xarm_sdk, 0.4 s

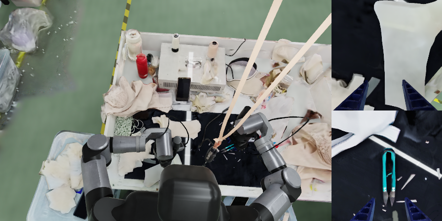R 408 -301 65, 0 0 -100, -86 -51 0, 41. L 301 61 64, 0 -1 -100, -88 -48 0, 49. Camera -7 36 1307, 43 2 -90, 7 -100 1
right.set_servo_cartesian([408.3, -300.9, 64.6, -179.8, -0.1, -59.5])
right.set_gripper_position(338)
left.set_servo_cartesian([301.2, 61.1, 64.2, 179.9, -0.3, -61.4])
left.set_gripper_position(401)

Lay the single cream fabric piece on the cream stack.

right.set_servo_cartesian([408.4, -300.8, 64.5, -179.8, -0.1, -59.5])
right.set_gripper_position(343)
left.set_servo_cartesian([301.1, 61.0, 57.3, 179.8, -0.3, -61.3])
left.set_gripper_position(392)
